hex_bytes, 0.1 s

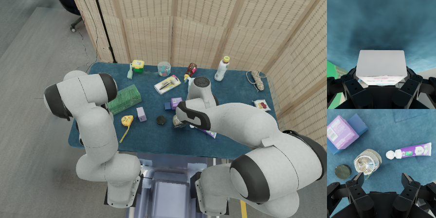R 167 930 453, 0 100 0, 86 0 -51, 75. L -464 1085 501, -27 67 69, -93 1 -37, 82. Camera 1106, 1 88 47, 100 -1 0

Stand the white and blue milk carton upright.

8008008008008008001DB7F98047FE7FB7FB804844
